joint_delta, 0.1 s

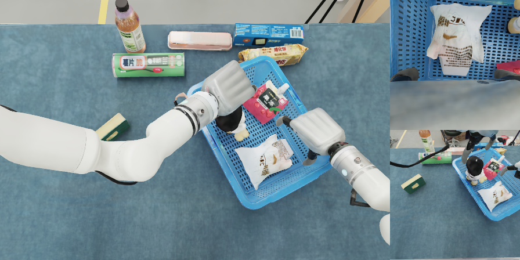R joints 32 -66 1 -102 -70 48 -27, 343 -265 100, -13 24 -96, 85 52 1, 104, tips -16 70 139, -26 164 139, -30 80 95, -44 83 74, -59 83 63. L joints -93 -82 -18 -99 2 43 80, 408 -84 203, 1 -3 -100, 60 -80 3, 101, tips 0 70 139, 9 163 144, 25 82 91, 38 85 75, 54 87 61. Camera 167 -4 841, 27 -2 -96, 0 -100 2

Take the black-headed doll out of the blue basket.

R500500500500500500500497t500499500i500500500 L486488506525490480505500
